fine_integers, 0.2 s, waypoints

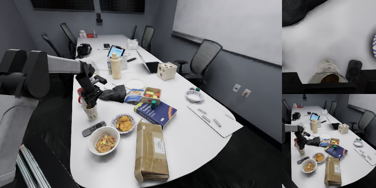R 408 250 110, 21 -3 -98, -6 -100 2, 38. Camera 163 -281 580, 67 45 -59, 58 -82 4
40754,25022,11002,31006,-879,3361,3764

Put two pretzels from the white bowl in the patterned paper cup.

40759,25032,10510,31027,-948,3425,3523
